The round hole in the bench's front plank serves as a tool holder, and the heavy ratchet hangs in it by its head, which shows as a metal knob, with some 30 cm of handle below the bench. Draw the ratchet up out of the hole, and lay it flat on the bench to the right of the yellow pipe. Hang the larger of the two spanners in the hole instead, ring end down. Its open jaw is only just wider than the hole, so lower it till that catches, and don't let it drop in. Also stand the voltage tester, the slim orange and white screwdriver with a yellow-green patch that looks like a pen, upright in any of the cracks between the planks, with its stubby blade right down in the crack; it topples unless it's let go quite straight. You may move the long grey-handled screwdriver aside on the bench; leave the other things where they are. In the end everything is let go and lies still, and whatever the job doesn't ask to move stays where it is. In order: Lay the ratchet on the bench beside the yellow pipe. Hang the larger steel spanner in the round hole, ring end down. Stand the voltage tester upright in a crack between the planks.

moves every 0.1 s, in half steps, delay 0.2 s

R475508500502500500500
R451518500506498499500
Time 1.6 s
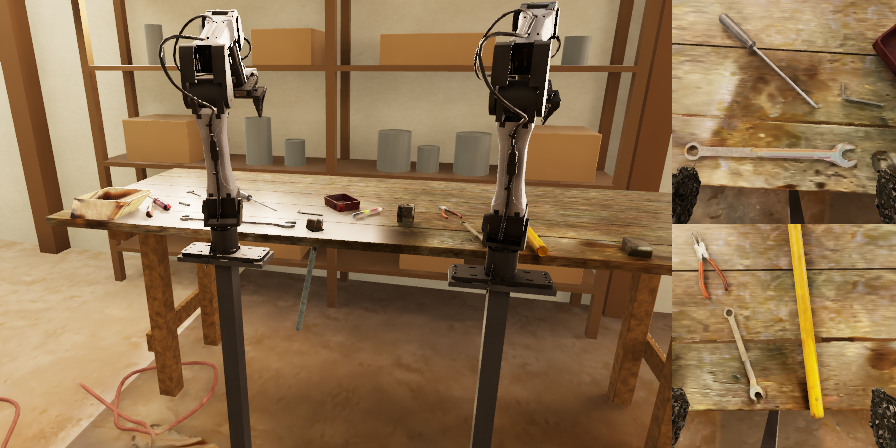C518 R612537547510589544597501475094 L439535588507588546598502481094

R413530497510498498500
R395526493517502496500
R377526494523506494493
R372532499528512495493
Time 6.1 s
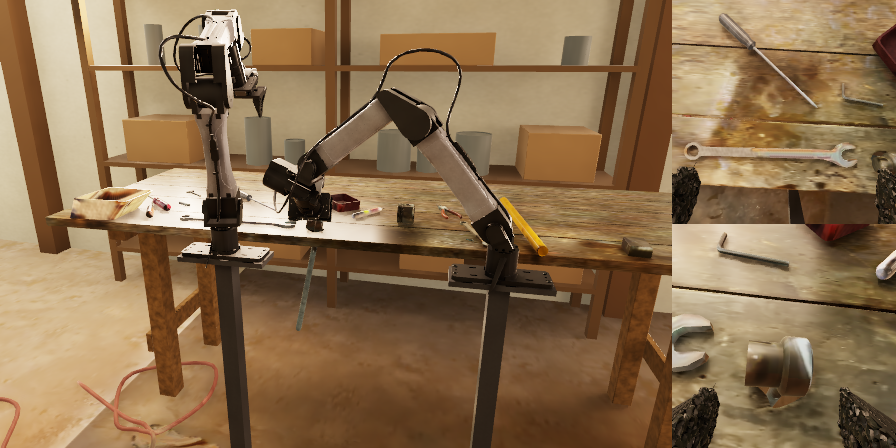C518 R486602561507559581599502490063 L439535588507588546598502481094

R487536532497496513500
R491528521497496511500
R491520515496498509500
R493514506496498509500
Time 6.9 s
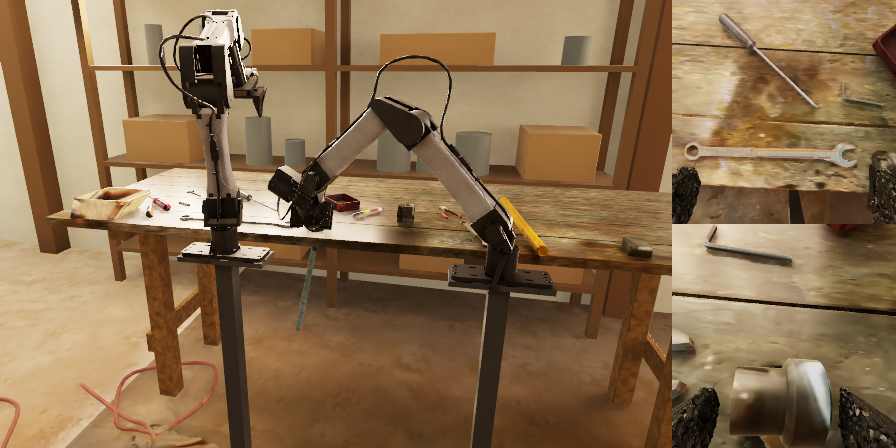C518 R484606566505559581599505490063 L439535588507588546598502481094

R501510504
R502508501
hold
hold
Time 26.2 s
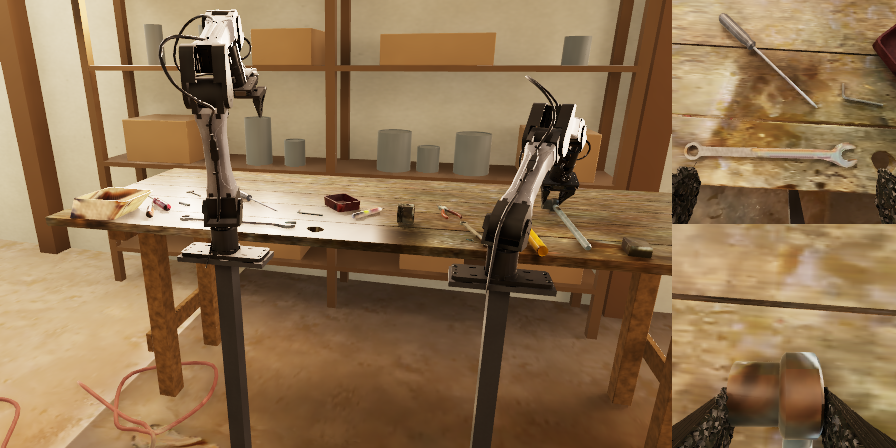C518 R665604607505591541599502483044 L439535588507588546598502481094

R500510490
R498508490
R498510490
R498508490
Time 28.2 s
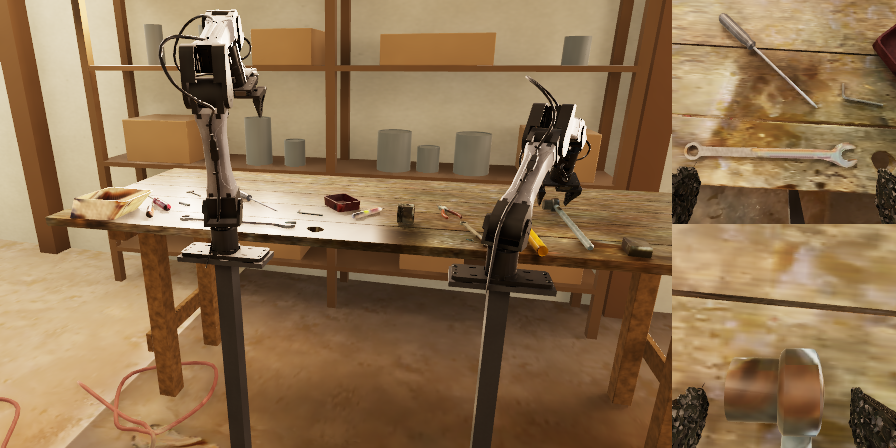C518 R664605605504592538599502485074 L439535588507588546598502481094

R431344455514484499500
R382362455518470499495
R347392464521460503495
R321420479524452506494 L501516498499514502500
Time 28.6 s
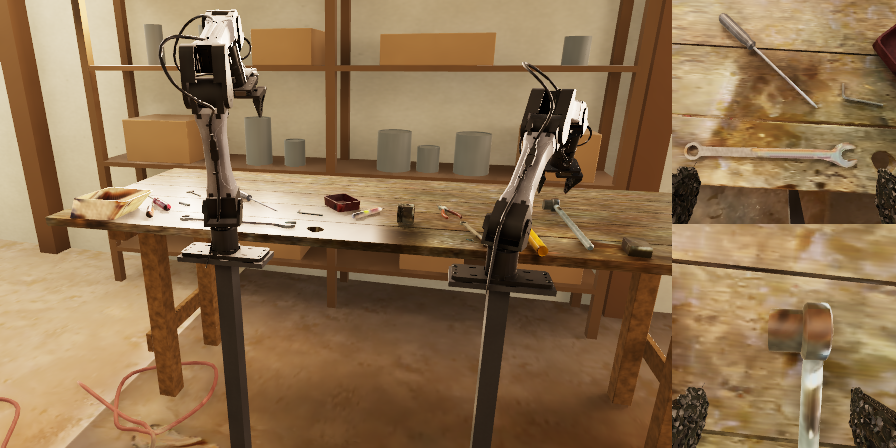C518 R657588596503592538599502488072 L439535588507588546598502481094

R315430493527448508500 L503532495497528505500
R321428493531448507495 L506550490497544505491
R326422490533448506500 L508550492501554504491
R325420484533448506495 L513544493505562505490
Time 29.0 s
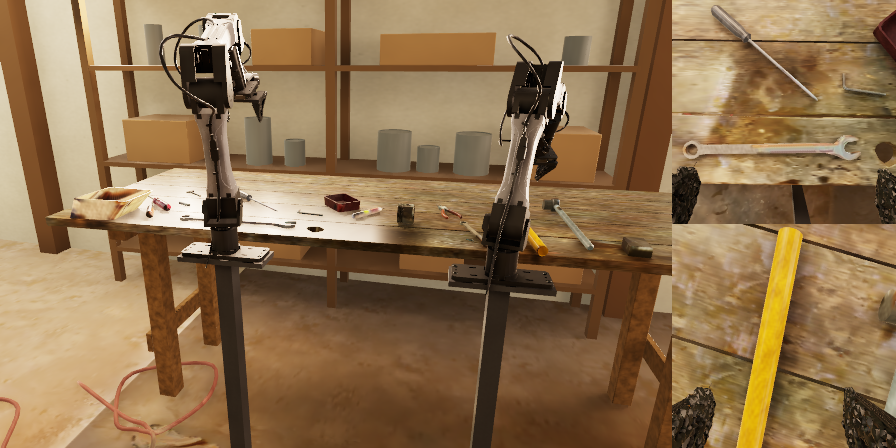C518 R629580590491590542599505512065 L439541587509591540596502473091

R323420485531448509500 L515542494507566504495
R320426479527446510495 L517544494507568504492
R319432475526444512500 L515546494505570505494
R317440470522442513495 L517546494505570505492
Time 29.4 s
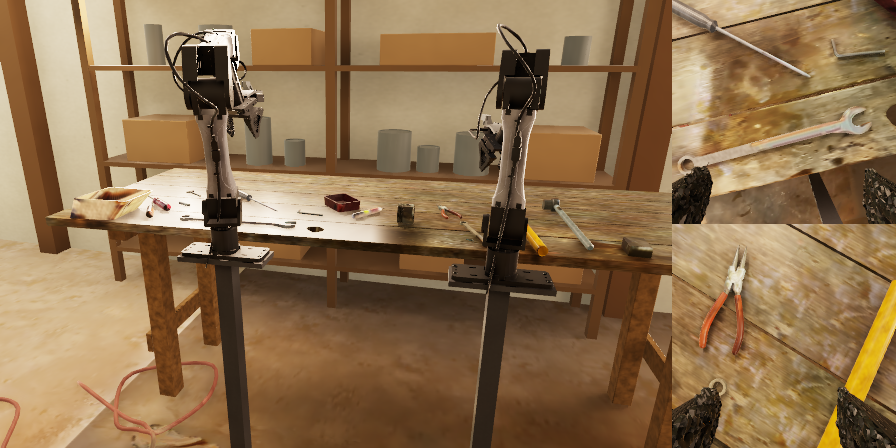C518 R602571586478585548593504537060 L440551584517593533585503448079

R318442465520440514500 L515548494505570503495
R318444463516438515495 L515556492503568503492
R318446457514436515500 L513562493500568502494
R319450453510434516495 L513564493499568502492
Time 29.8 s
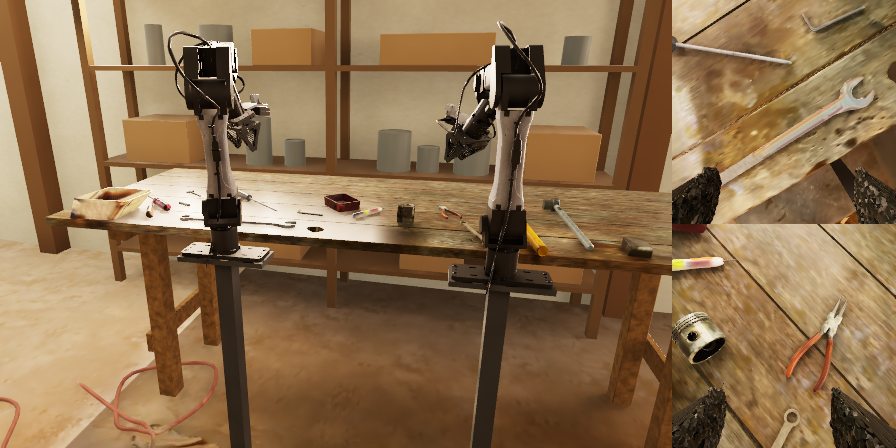C518 R574564582461580545577502563054 L441559582524594526564505424070

R318444449508432516500 L513564493497568503494
R319438451508430516495 L512564491497568503492
R319446453504428516500 L514564488496568501494
R325466451497428513495 L513566486496568501492
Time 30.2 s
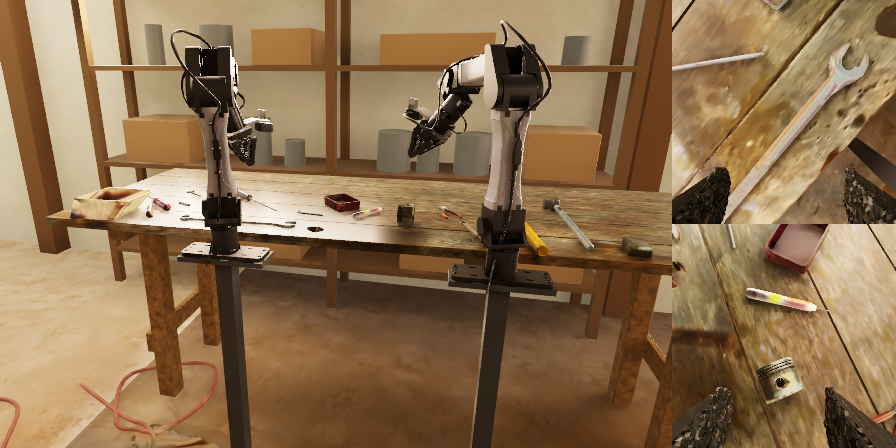C518 R545557575445576533551500586048 L442569580527595516538505408060

R334476447495430512500 L513566484494568501495
R357478447494438510500 L513564484495566503492
R376476449494444510500 L514564482495566503494
R409478457492456510500 L510556481495558505494
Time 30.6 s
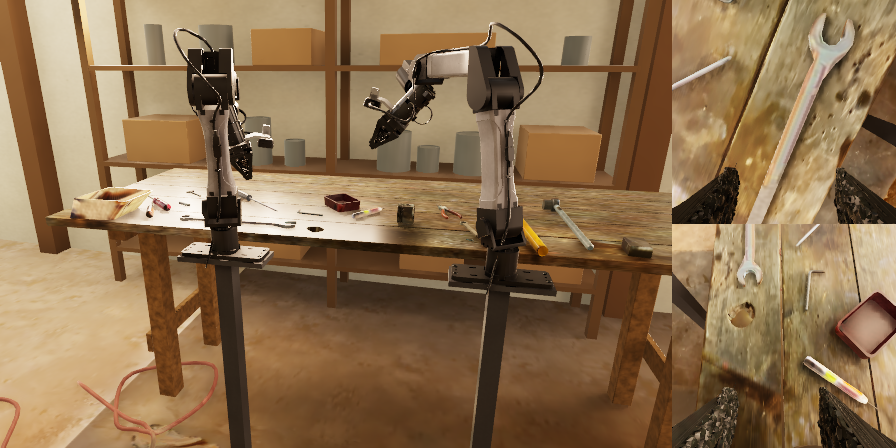C518 R518553570434574513518499598043 L443579579528596506509504400050

R431484462490464509500 L506548482493550506500
R461492467489476507500 L502532485495534503500
R476494471489484505500 L501520487495522503500
R487496472489490505500 L500514485494512501500
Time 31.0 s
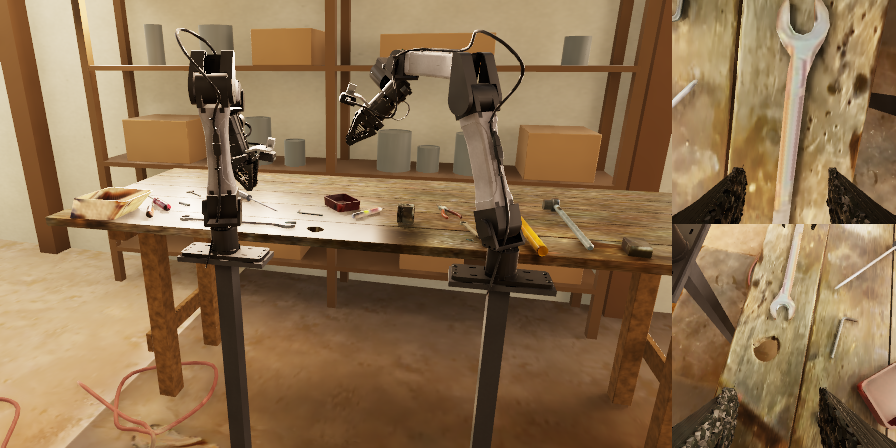C518 R507551568432573502501498600043 L444585578527596499485504401045

R488494478491492506500 L502512483492508502500
R486494479491492506500 L503512481490506500500
R487494481491492506500 L503512481490506500500
R487496483493494506500 L502510483490504500500
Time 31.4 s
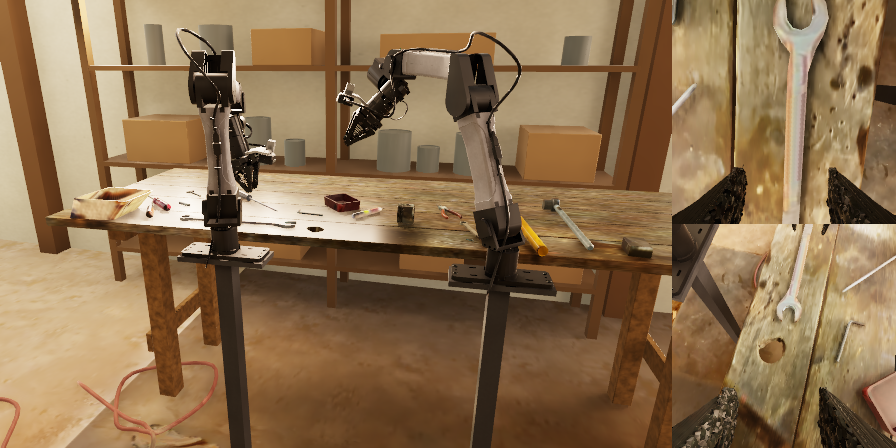C518 R507551566432573500499499600043 L444586579526596500482505402045

R491498490495496503500 L502506485492504500500
R497500495 L501502487494502500500
L501500487
L501500487
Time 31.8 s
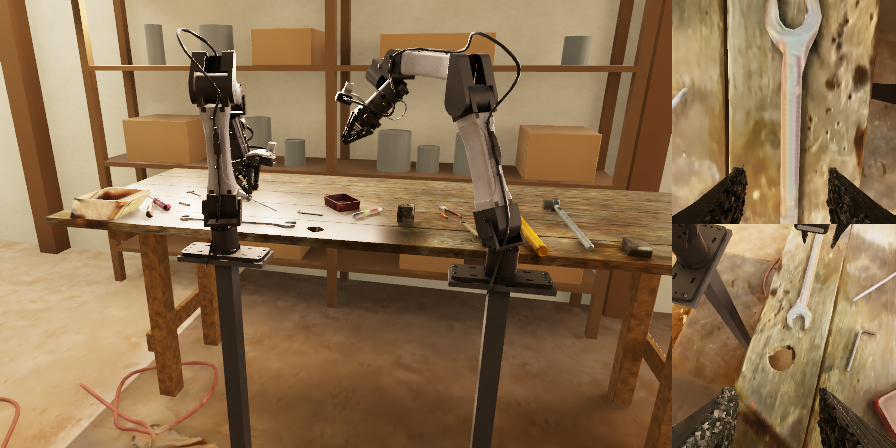C518 R505550564430572496496502600043 L444587578526596497479503402045

L501500489
L500498492
L499498496
hold
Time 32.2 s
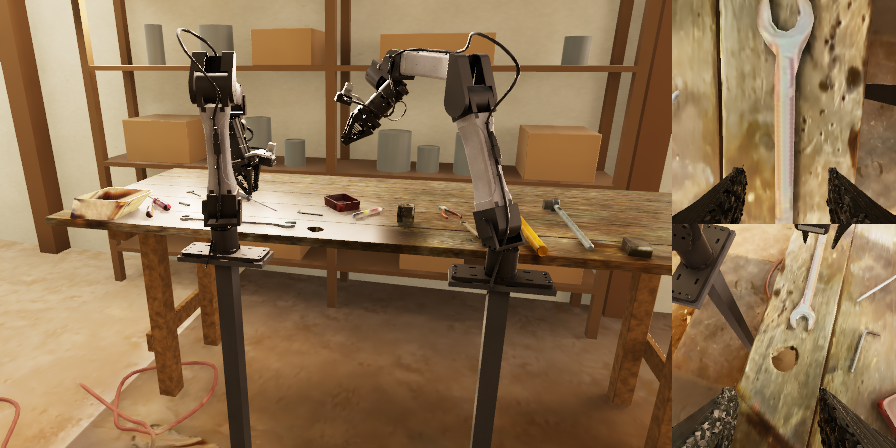C518 R505550564430572495496503600043 L444587577526596495479501402045

hold
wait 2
L491512504503500512500
L484526508506500523500
L472546513510500541500
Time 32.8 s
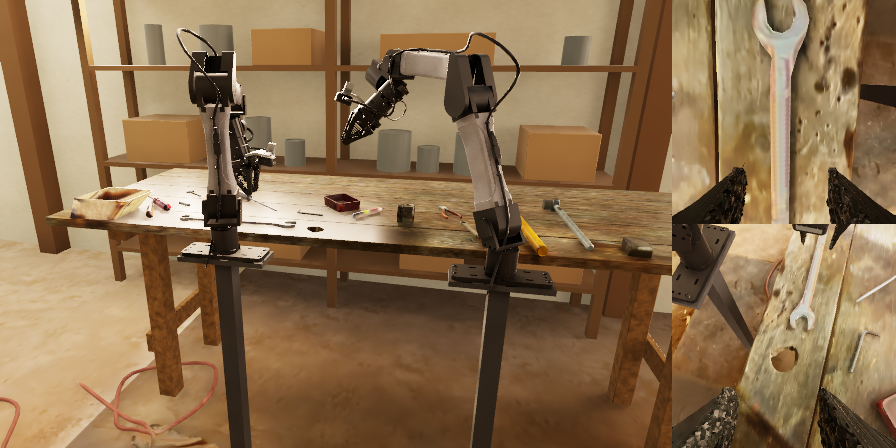C518 R505550564430572495496503600043 L444587576526596494479500402045

L461558526518498555500
L452560539526496562500
L446558549531494564500
L450554554531492556500
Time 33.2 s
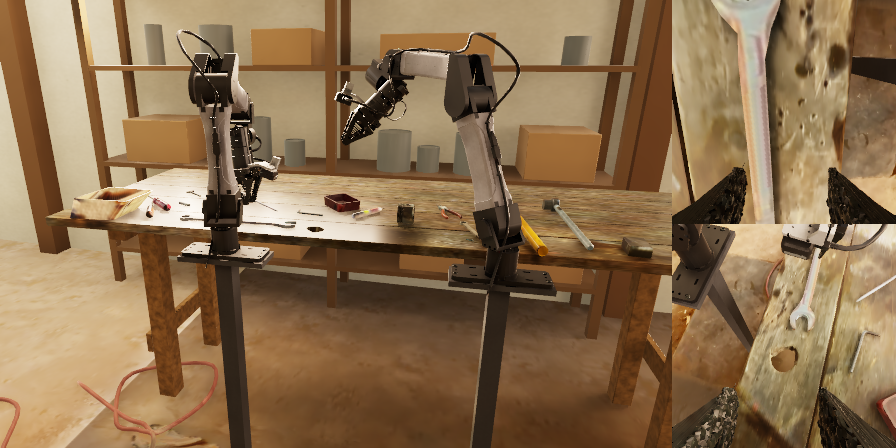C518 R505550564430572495496503600043 L440598573501600492474493404045

L454552555530490546500
L463544550527490532500
L472536546524492521500
L482528544522494513500
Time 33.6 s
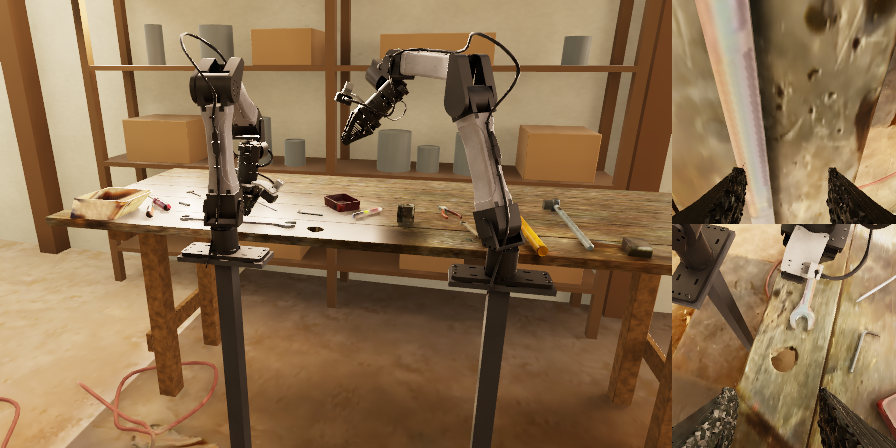C518 R505550564430572495496503600043 L435606574481598497476492403045

L487528540521494509500
L488528536518494508500
L488528536518494508500
L490528535518494506500
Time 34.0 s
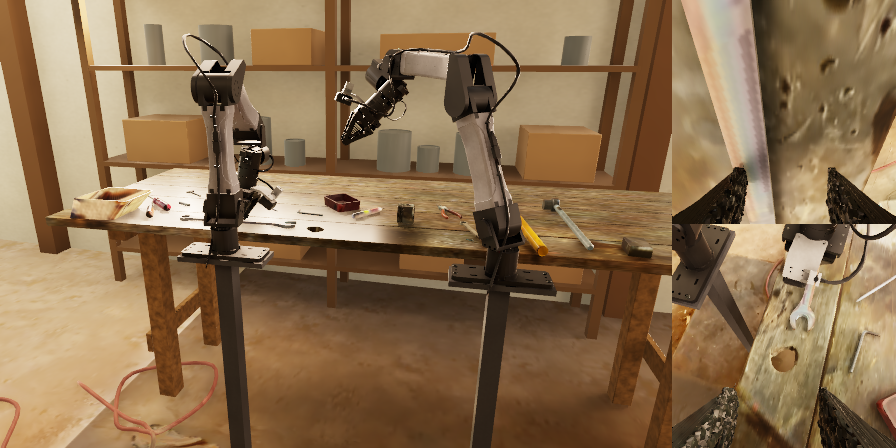C518 R505550564430572495496503600043 L434607575479598498475493403044

L490528535518494506500
L490528535517494504500
L490528535518494506500
L490528535518494506500
L490528535517494504500
L490528535517494504500
L490528535517494504500
L490528535517494504500
L490528535517494504500
L490528535517494504500
L500500500500500500500
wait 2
L499502504
L498494507
L496484509504498501500
L494484518509496502500
L492484527513494503500
L490484535517492504500
L490484544522492505500
L490484544522492505500
L492484543520492505500
L492484541519492503500
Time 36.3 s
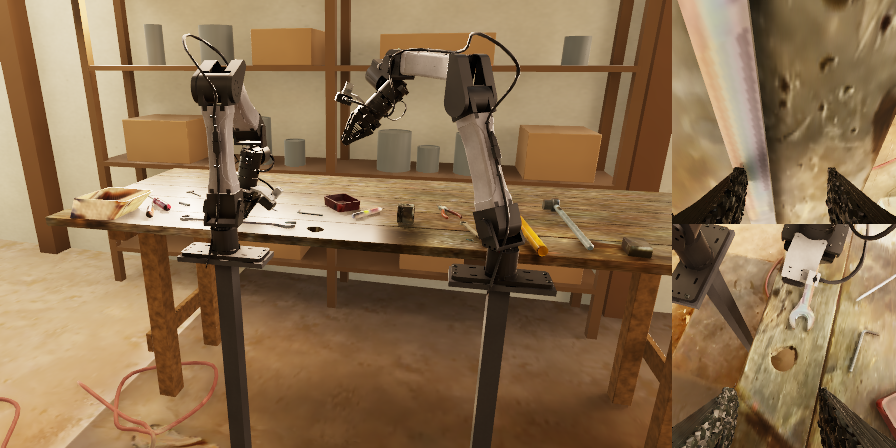C518 R505550564430572495496503600043 L434607575478597499475493403044

L494484541519492503500
L494484541519492501500
L494484541519494501500
L495486536517494502500
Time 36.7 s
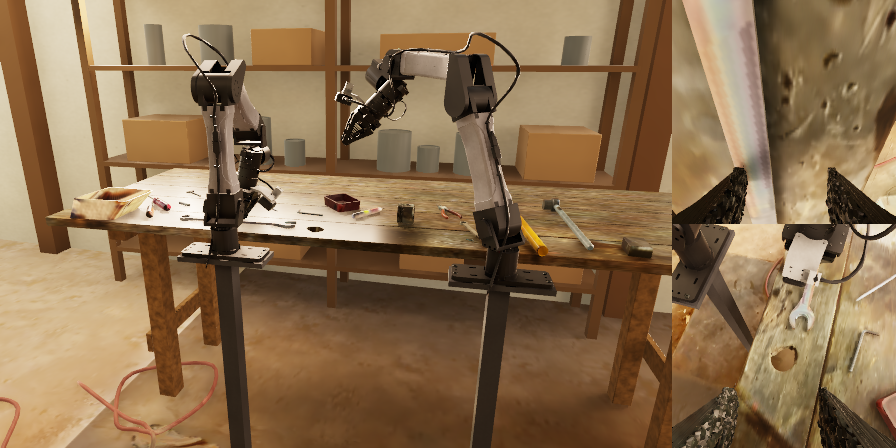C518 R505550564430572495496503600043 L434606575477597499476494403044

L496490526513496501500
L498492515509496502500
L498494507
L499496504
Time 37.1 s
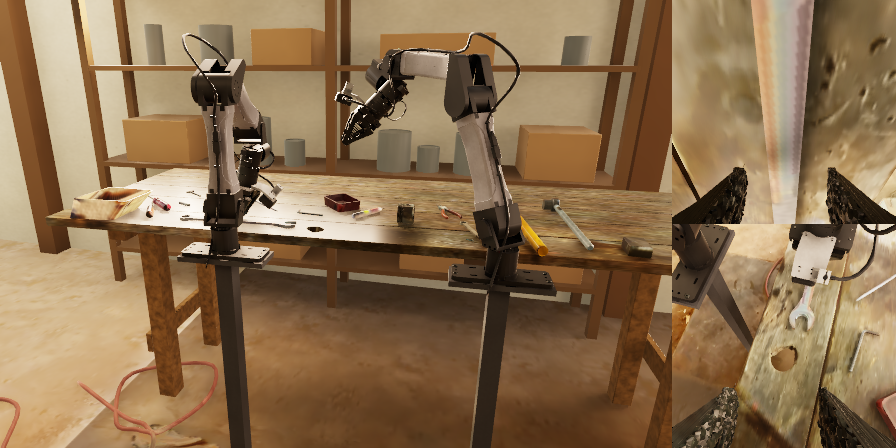C518 R505550564430572495496503600043 L433605580476597505478500402044

L500496502
hold
hold
hold
hold
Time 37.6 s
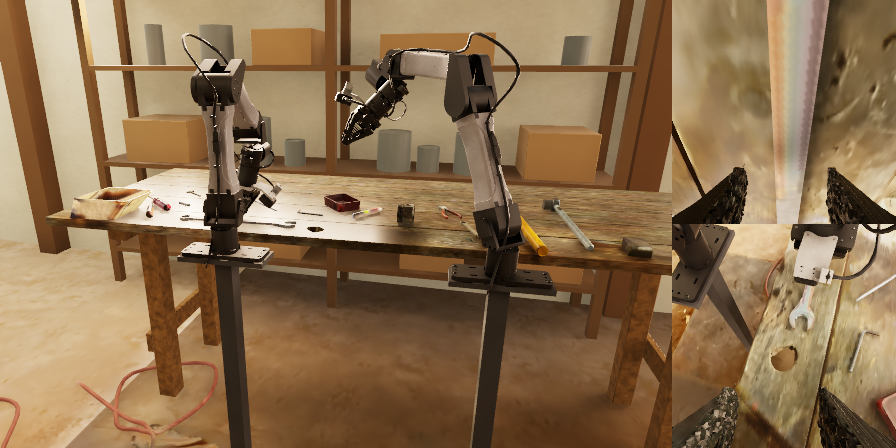C518 R505550564430572495496503600043 L433605580476597506479501402044

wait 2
L501506498
L501512498498502499500
L501518496
L502524493
L502530491496504499500
L502536485494504500500
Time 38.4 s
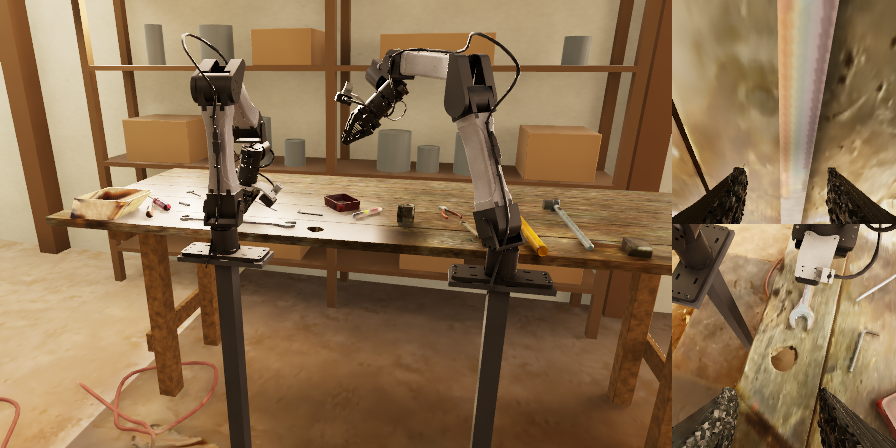C518 R505550564430572495496503600043 L433605581476597508479503402044

L501536479491504498500
L500532477489504499500
L501528479489504499500
L501528479489504499500
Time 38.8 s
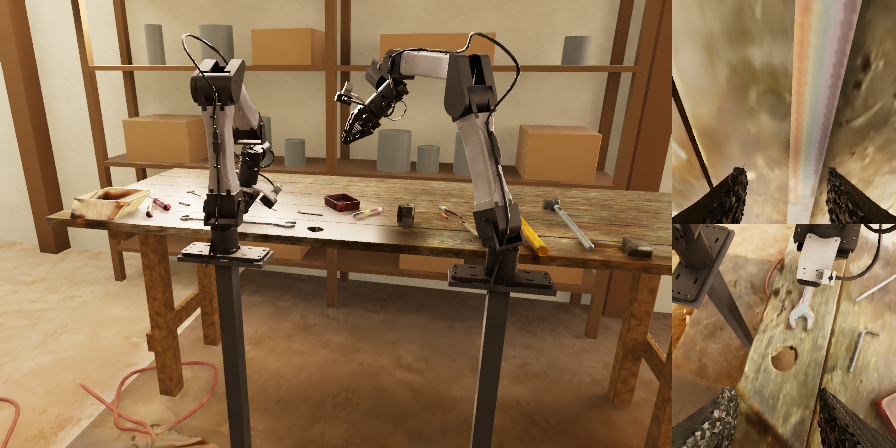C518 R505550564430572495496503600043 L433606582476597510479505402044

L500528477487504499500
L500528477487504499500
L501524479487504499500
L502518485492504500500
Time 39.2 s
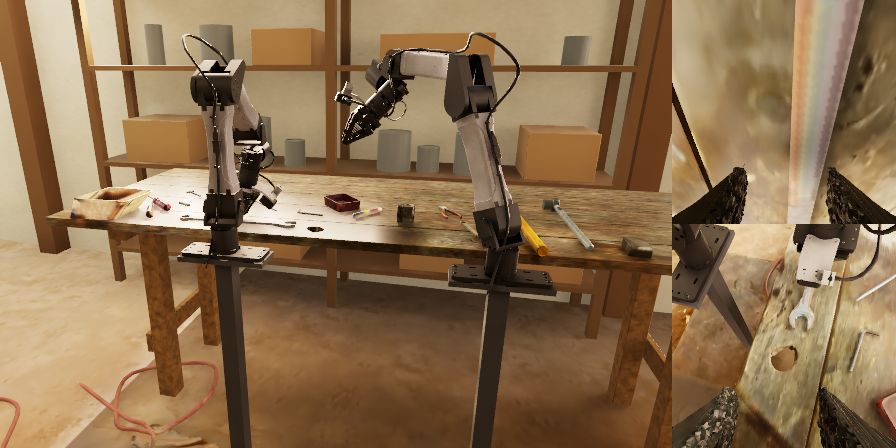C518 R505550564430572495496503600043 L433607581476597509479504402044

L502508493
L503504497
hold
hold
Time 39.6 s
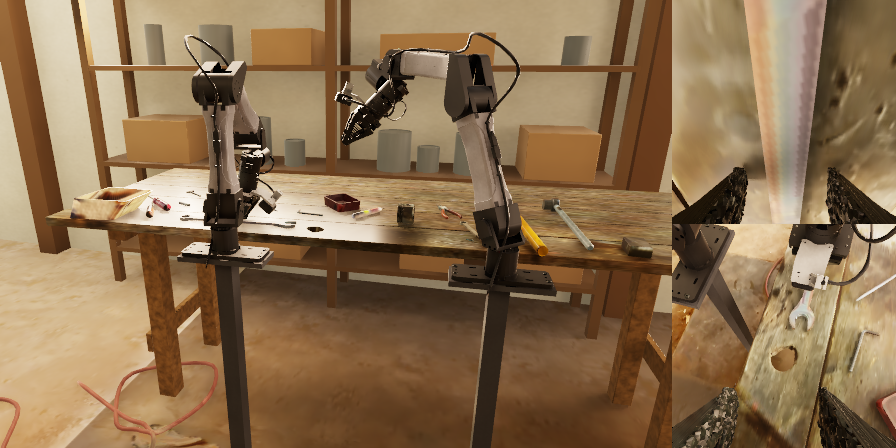C518 R505550564430572495496503600043 L433609580476597506477500403044

L502500500500500500460
L500500500500500500460
L500500498498500500477
L501500498500500500482
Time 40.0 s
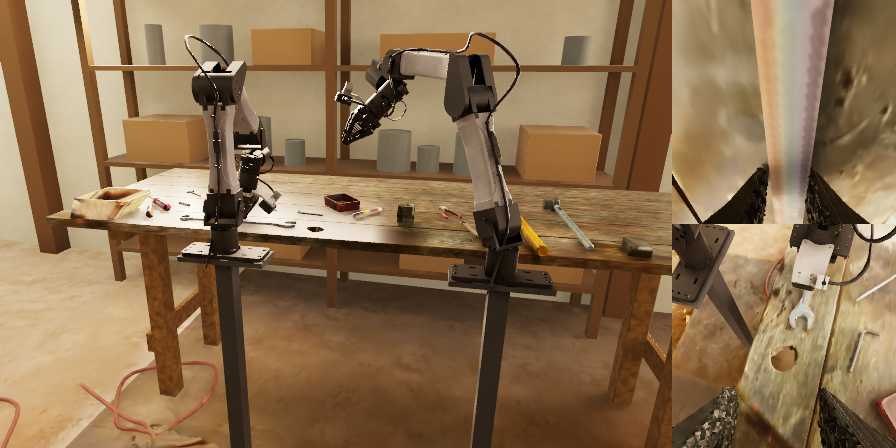C518 R505550564430572495496503600043 L433609580476597506477501403018

L501500498500500500482
L500500498500500500482
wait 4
L500488498500498498490
L500478498499496496490
L501446498498494492490
L504414499497490486490
L513374503499480473490
L521346511507470463490
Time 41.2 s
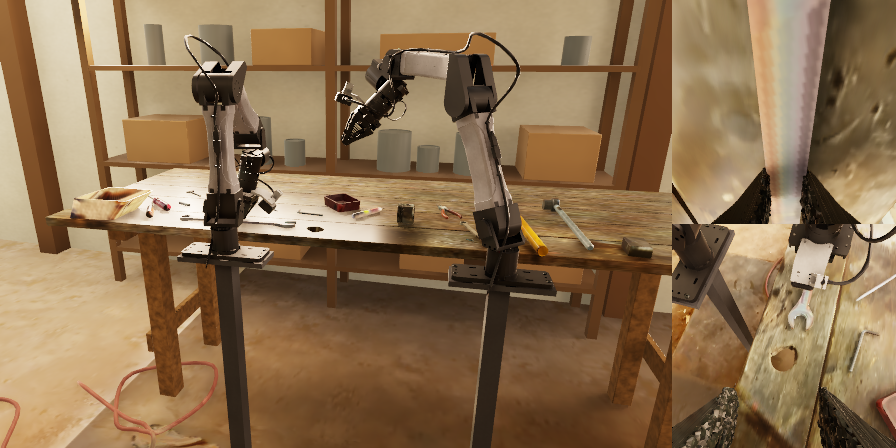C518 R505550564430572495496503600043 L433607578478597502479497402018

L535346508508460451490
L546358495506454441490
L559374487502450434490
L566378485503448429490
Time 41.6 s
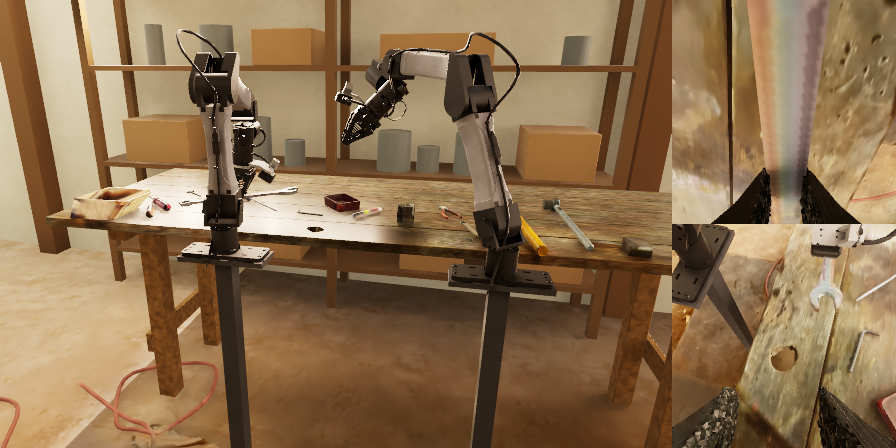C518 R505550564430572495496503600043 L435588584496600506494505400018

L576378491511446429490
L583374496519442429490
L590376498526440430490
L594378503530438431490
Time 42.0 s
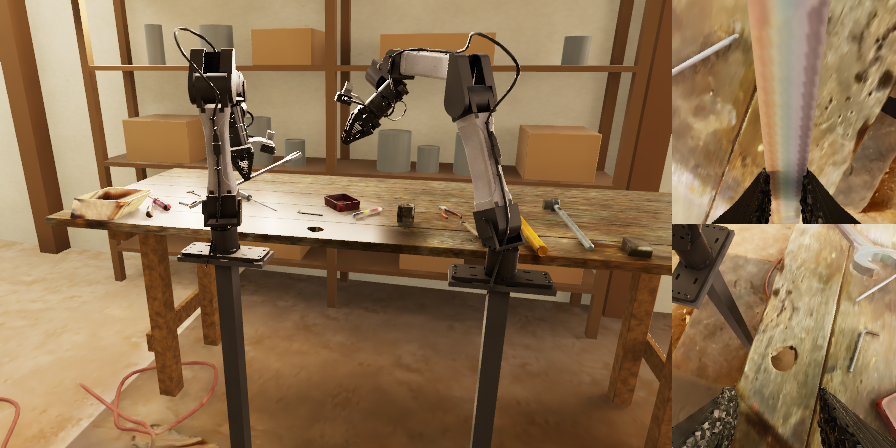C518 R505550564430572495496503600043 L443576583522597509521504402018

L595390507533438434490
L596404511536440437490
L596412519539444443490
L592408529546444445490
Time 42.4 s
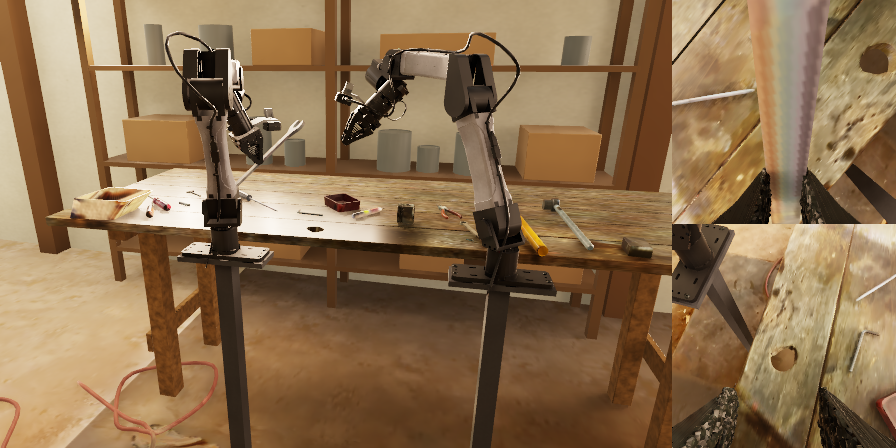C518 R505550564430572495496503600043 L453566579538588527551505414018

L585404534551442448490
L575400537554440451490
L563398538557436457490
L555392540558434459490
